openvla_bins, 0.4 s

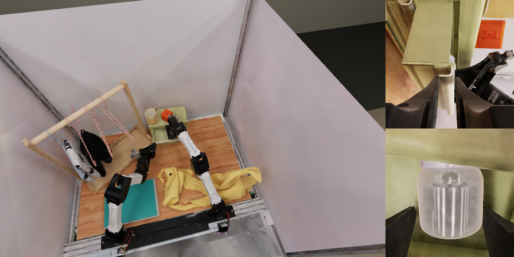R -123 48 1450, -17 -1 99, 96 -23 16, 73. L -272 113 1376, 2 -80 60, 1 -60 -80, 16. Camera 1334, 0 -56 -83

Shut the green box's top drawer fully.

128 122 109 138 123 130 214 128 128 128 128 128 128 0
